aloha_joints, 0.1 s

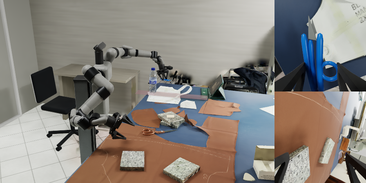R joints 38 42 85 -99 3 -56 -72, 301 -566 112, 86 6 -50, 50 3 86, 90. L joints -54 72 -43 -71 23 32 -67, 511 511 78, 25 -20 -95, -63 -78 0, 47. Torso joints 704. Base. Camera 448 -1802 793, -8 94 -34, 100 8 0
[-0.941, 1.254, -0.757, -1.248, 0.397, 0.550, -1.168, 0.52, 0.662, 0.731, 1.483, -1.734, 0.044, -0.975, -1.252, 1.00, 0.704, 0.000, 0.000, 0.000]

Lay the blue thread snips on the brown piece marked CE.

[-0.947, 1.252, -0.762, -1.264, 0.390, 0.586, -1.176, 0.47, 0.662, 0.731, 1.483, -1.734, 0.044, -0.975, -1.252, 1.00, 0.704, 0.000, 0.000, 0.000]
